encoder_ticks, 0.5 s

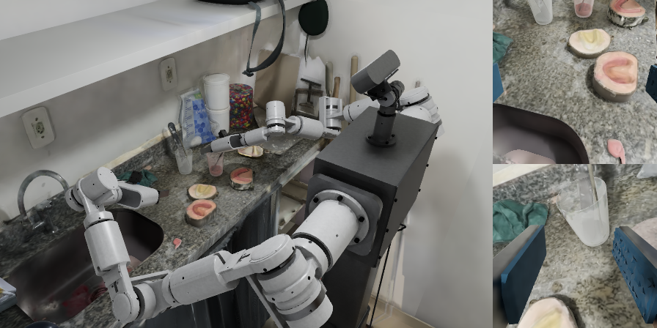R joints -34 82 36 -90 5 76 72, 648 -134 145, 86 11 -50, -7 -94 -32, 42. L joints -139 -72 117 -82 -78 77 43, 583 203 204, 23 -82 -53, -97 -26 -1, 94. Camera -210 805 948, 48 -67 -56, -81 -59 0
1658,2986,2456,1022,2104,2916,2866,42,461,1229,3374,1117,1165,2927,2534,94

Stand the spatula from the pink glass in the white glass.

1567,2992,2503,916,2015,2975,2947,42,461,1229,3374,1117,1165,2927,2534,94
